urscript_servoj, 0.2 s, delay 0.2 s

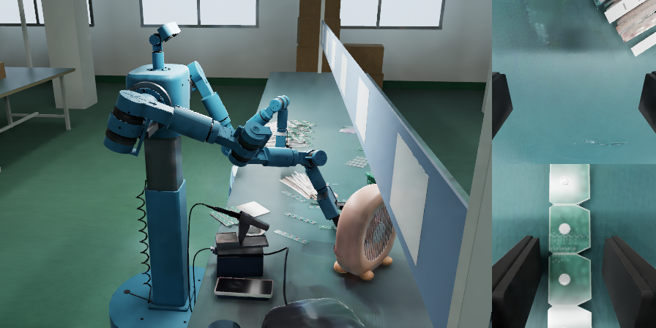R joints -23 102 26 -22 35 57 43, 708 -114 17, 47 -3 -88, -7 -100 0, 34. L joints -117 -88 107 -107 -13 134 -24, 453 413 78, -4 1 -100, 0 -100 -1, 72. Camera 522 -1774 862, -10 93 -34, 99 11 0
servoj([-0.4018, 1.7730, 0.4481, -0.3813, 0.6076, 1.0007, 0.7419]) # right
rq_move(134) # right
servoj([-2.0399, -1.5402, 1.8729, -1.8742, -0.2310, 2.3445, -0.4111]) # left
rq_move(0) # left

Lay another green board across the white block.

servoj([-0.4037, 1.7691, 0.4437, -0.3946, 0.6075, 1.0059, 0.7471]) # right
rq_move(194) # right
